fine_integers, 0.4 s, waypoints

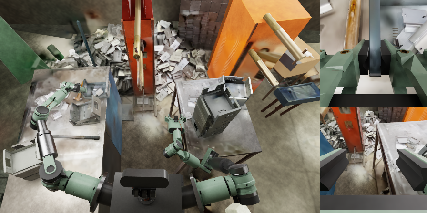R 494 -145 195, 83 0 -56, 1 -100 1, 68. L 775 620 37, 46 3 -89, 8 -100 0, 12. Camera -104 -48 1385, 49 1 -87, 3 -100 1
49446,-14476,19451,27683,155,14790,6791,77452,61978,3691,-30343,-1162,-7348,1223

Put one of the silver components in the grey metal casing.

49456,-14472,19475,27680,155,14797,6909,77444,61940,3228,-30225,-1093,-7466,0
